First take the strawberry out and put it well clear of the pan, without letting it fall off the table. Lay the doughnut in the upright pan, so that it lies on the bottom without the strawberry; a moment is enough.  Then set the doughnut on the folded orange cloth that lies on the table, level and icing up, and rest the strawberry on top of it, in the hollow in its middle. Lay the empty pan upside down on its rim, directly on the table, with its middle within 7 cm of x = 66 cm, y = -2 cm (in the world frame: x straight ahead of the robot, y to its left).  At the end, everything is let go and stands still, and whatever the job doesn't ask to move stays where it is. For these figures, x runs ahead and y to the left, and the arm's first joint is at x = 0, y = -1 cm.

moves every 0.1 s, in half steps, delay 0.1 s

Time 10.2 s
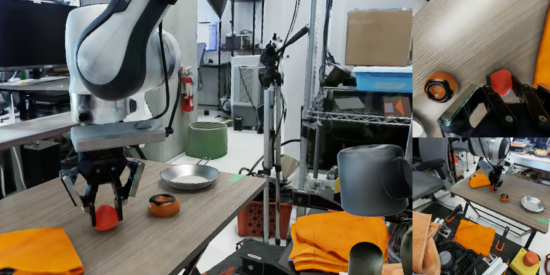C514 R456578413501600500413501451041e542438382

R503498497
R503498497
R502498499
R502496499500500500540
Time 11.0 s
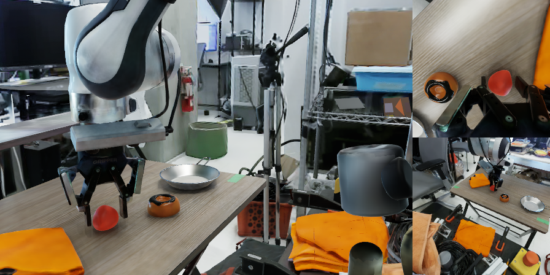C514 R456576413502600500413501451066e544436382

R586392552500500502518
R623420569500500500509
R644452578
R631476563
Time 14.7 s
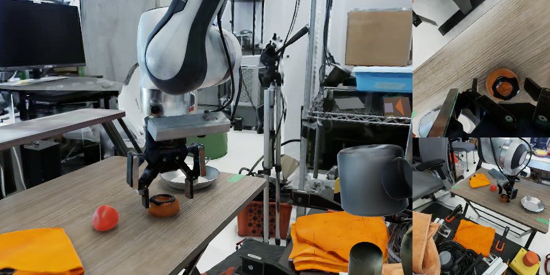C514 R482578429501600500413501451084e551429389

R488510507
R490510506
R493510504
R495508503
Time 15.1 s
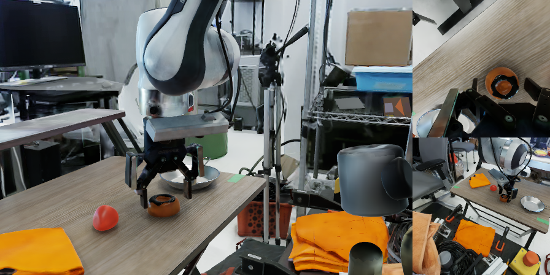C514 R481578429501600500413501451084e551430389

R497504503
R498500501
hold
R499498496
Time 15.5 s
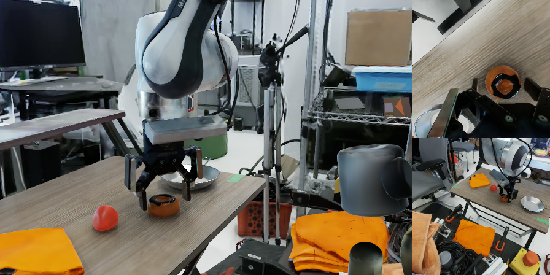C514 R480579430501600500413501451084e550431390

R499498494
R501498494
R503498497
R502498499
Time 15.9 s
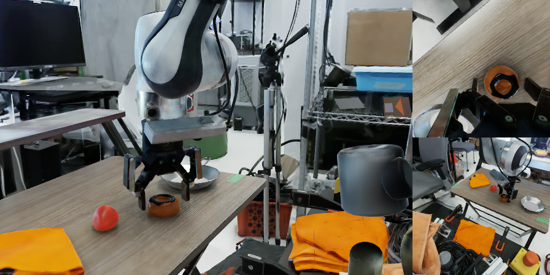C514 R480579430501600500413501451084e550431390

R504498499
R504498499
R502498499
R502498499500500500460
R502498499500500500460
R502498499500500500460
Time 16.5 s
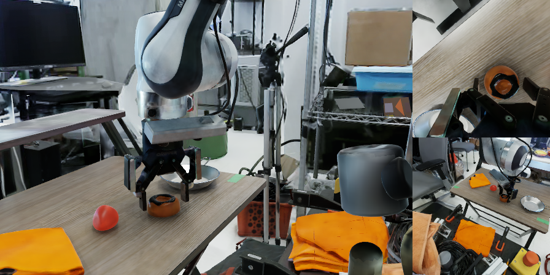C514 R480579430501600500413501451071e551431390

R502498499500500500460
R502498499500500500460
R502498499500500500460
R502498499500500500460
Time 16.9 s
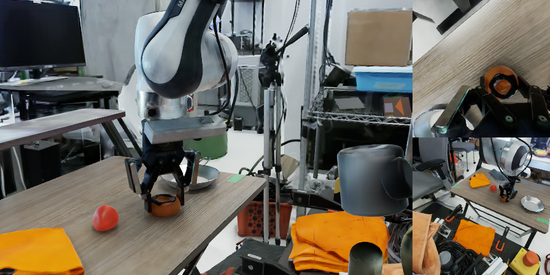C514 R480579430501600500413500451061e551431390

R502498499
R502498499
R502498499
R502498499
R504466499
R504432501
R512406536
R523390567
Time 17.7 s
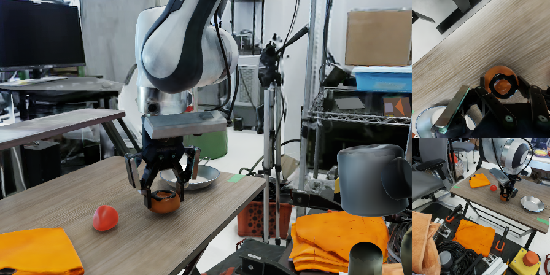C514 R480574431500600500413500451061e553428390

R535416609
R545448638
R543482654
R538504659
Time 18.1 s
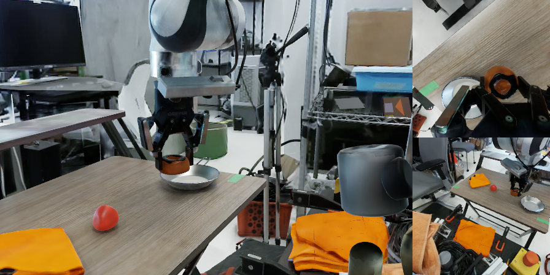C514 R487562448500600500413500451061e560424393

R522534637
R509560615
R496578577
R486586548
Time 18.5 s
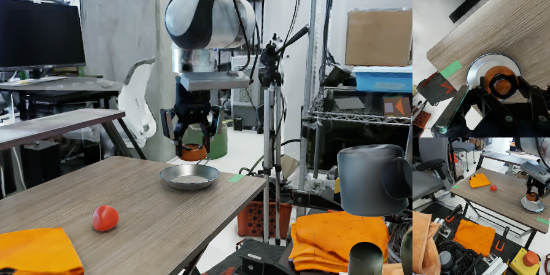C514 R493565466500600500412500452061e561429400

R481578528
R476568521
R477552519
R477544519
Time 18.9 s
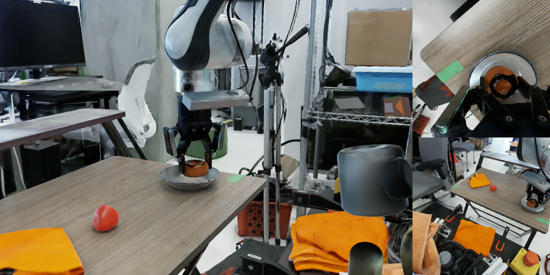C514 R493574467502600498413501451061e558435404

R477530519
R477522517
R477516517
R480514516
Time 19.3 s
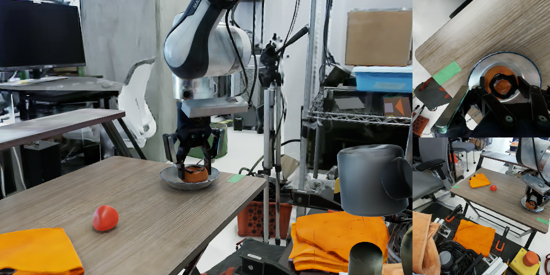C514 R493577467502600498413501451061e557437405

R480514516
R480514514
R483514512
R487512509
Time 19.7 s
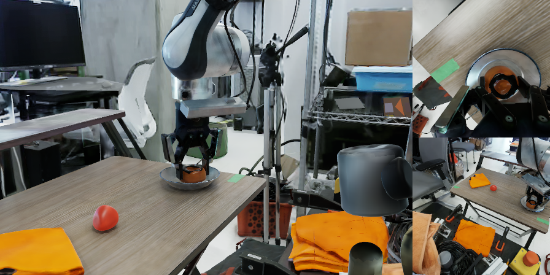C514 R491577468501600499413500451061e557438406

R494508507
R501502504
R503498503
R506498501
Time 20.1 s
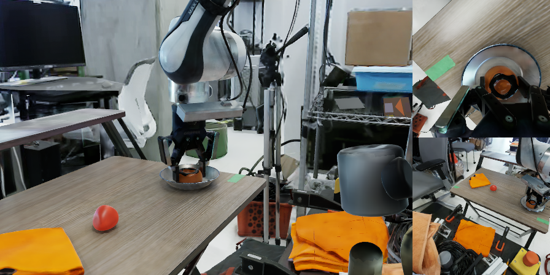C514 R490578469500600500413500451061e556439406

R504498499
hold
hold
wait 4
R502498499500500500514
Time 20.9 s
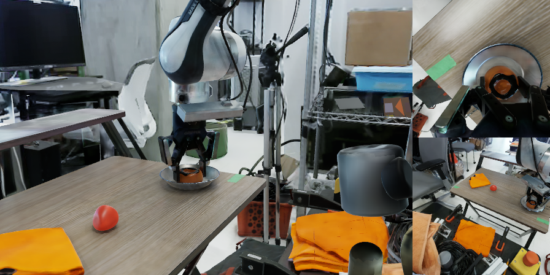C514 R490578469501600500413500451061e555439406

R502498499500500500513
R502498499500500500513
R502498499500500500506
hold
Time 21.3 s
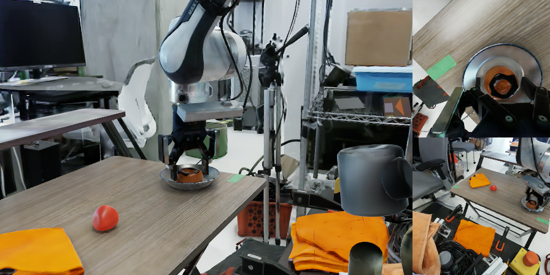C514 R490578469501600500413500451075e555439406

hold
hold
hold
hold
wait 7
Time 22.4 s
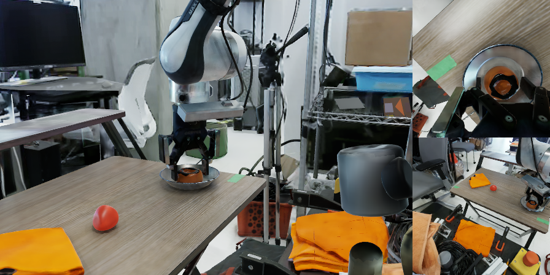C514 R491578469501600500413500451073e555439406

hold
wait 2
R500502500500500500460
R500502500500500500460
R500502500500500500460
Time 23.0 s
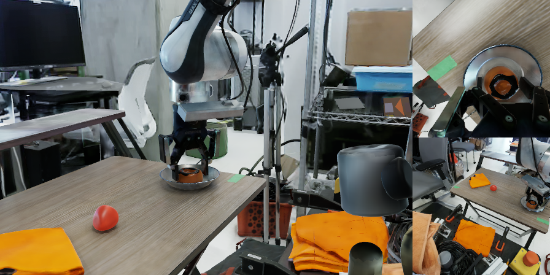C514 R491578469501600500413500451062e556439406

R500500500500500500460
R500502500500500500460
R500502500500500500460
hold
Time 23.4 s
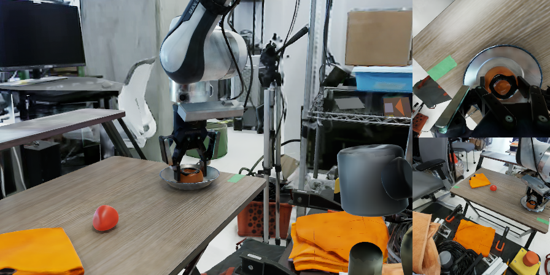C514 R491578469500600500413500451061e556438405

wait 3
R498466500
R499430498
R477402468
R461384433
R439410388
R423444360497502495490
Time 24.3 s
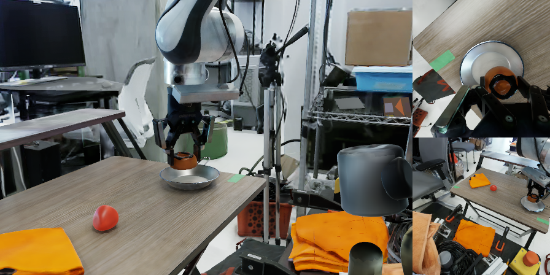C514 R484565465498600501414499450061e556433400

R416476346498504493490
R415494348498504493490
R416500356498504493490
R416498364499504494490
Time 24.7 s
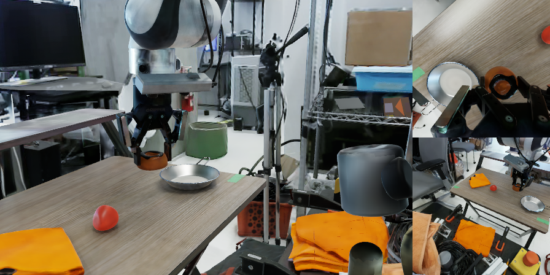C514 R469562440498600500414498449061e553429390

R414498370499504494490
R411498374499504494490
R405498376501504494490
R398502378501504494490
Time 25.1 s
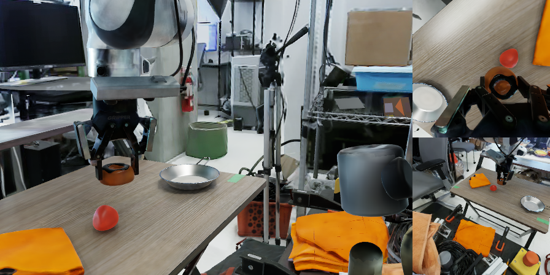C514 R456561418498600499414498449061e548430382

R394506378501504494490
R391510379501504494490
R399520391502504492490
R406530403502506492490
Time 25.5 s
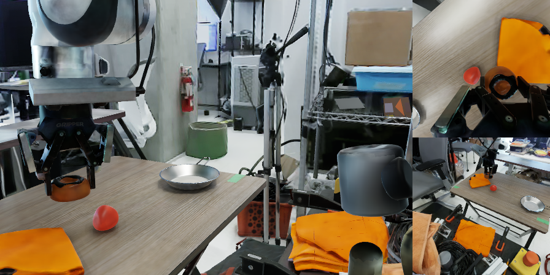C514 R442560397498600499414498449061e543434375

R427548435501506494490
R445564462503506495490
R465568490503504495490
R476564505503504495490
